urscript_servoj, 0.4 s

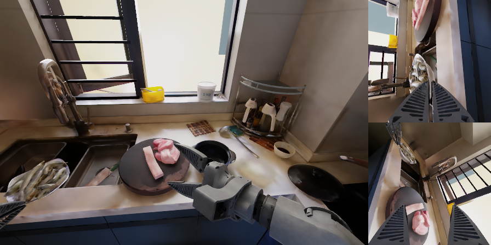R joints -93 -24 -7 -161 -47 0 43, 355 46 227, 65 72 -24, 49 -16 86, 109. L joints 124 25 -62 -111 28 -44 -15, 290 525 112, 87 -14 -47, -48 -2 -88, 5. Base. Camera 46 23 580, 84 -1 -54, 0 -100 1
servoj([-1.6176, -0.4177, -0.1208, -2.8116, -0.8130, 0.0065, 0.7462]) # right
rq_move(24) # right
servoj([2.1640, 0.4392, -1.0860, -1.9398, 0.4815, -0.7724, -0.2540]) # left
rq_move(244) # left
set_base([0.000, 0.000, 0.0000])

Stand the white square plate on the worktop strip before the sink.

rq_move(22) # right
servoj([2.1556, 0.4433, -1.0862, -1.8974, 0.4773, -0.7625, -0.2512]) # left
rq_move(255) # left
set_base([0.000, 0.000, 0.0003])
